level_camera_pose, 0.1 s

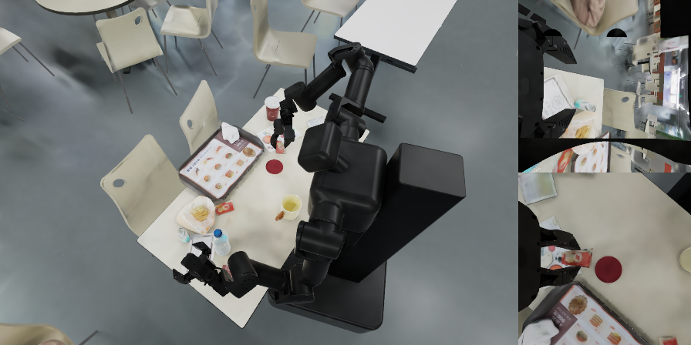R 109 1255 942, -2 100 -2, -99 -2 -11, 43. L -298 1198 352, -67 59 45, 54 -2 84, 108. Camera 1312, 0 85 53, 100 0 0
R527814485498600498401498489043 L425799338433559545554498584108

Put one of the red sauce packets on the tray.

R508802493489599501403490477033
